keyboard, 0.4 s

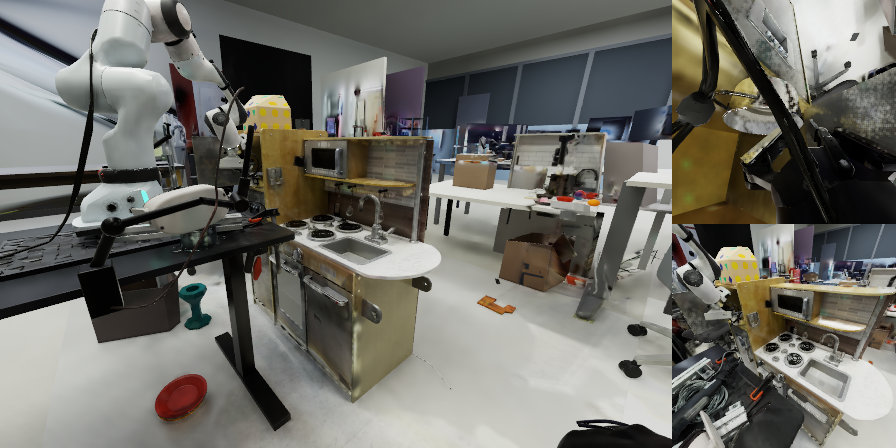R -468 154 1413, -1 72 70, -100 1 -1, 29. Camera 404, 0 29 96, 100 0 0

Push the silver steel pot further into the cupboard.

> a5 r37 s34 q1 x1
